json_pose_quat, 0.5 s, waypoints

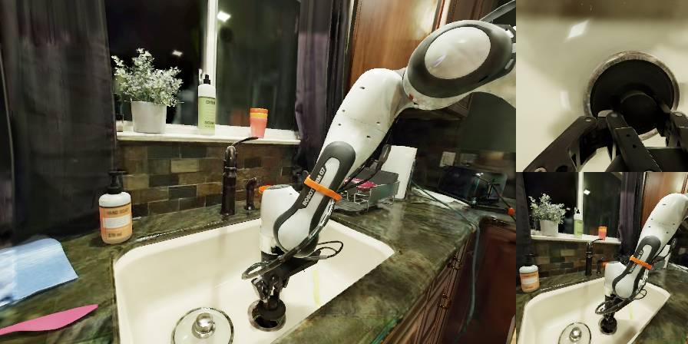R 504 263 -178, -7 0 -100, -8 100 0, 34. Camera 100 608 309, 82 -54 -19, -53 -84 7
{"arm": {"position": [0.504, 0.263, -0.178], "rotation": [0.037, 0.039, -0.999, 0.001], "gripper": 0.034}}

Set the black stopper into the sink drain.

{"arm": {"position": [0.514, 0.268, -0.180], "rotation": [0.018, 0.035, -0.999, 0.000], "gripper": 0.000}}
